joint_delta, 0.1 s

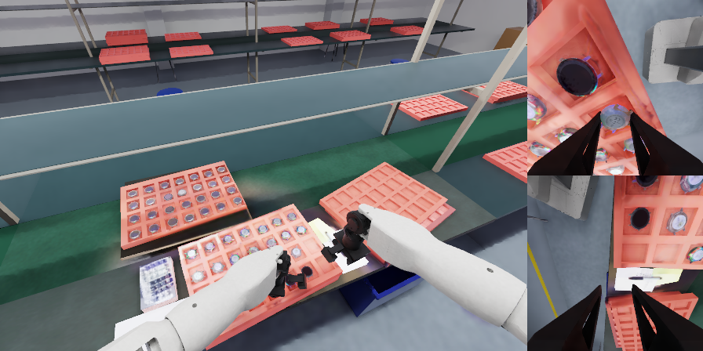R joints -39 -43 61 85 33 -10 78, 564 -229 199, 0 0 -100, 90 44 -1, 46. L joints 29 19 -61 -75 -44 40 72, 502 13 85, 0 1 -100, -100 9 0, 42. Torso joints -55. Base. Camera 157 60 948, 74 -1 -68, -1 -100 1

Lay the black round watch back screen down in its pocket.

R500500500500500500500499 L500500500500500500500513 B500500500
